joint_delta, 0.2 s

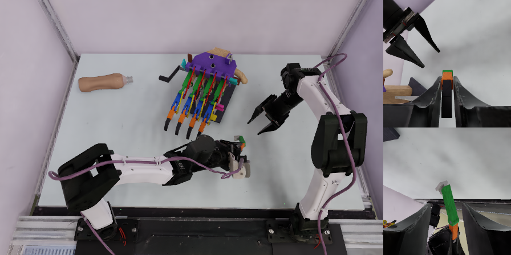R joints 4 110 89 -69 -27 46, 326 -184 124, -3 46 -89, -68 -66 -32, 43. L joints -62 96 47 31 6 49, 229 -116 150, 34 -90 -28, -71 -5 -70, 14. Camera -174 18 958, 51 2 -86, 2 -100 -1

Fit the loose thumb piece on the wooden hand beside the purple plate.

R459512493533398473501 L482574595511322324487
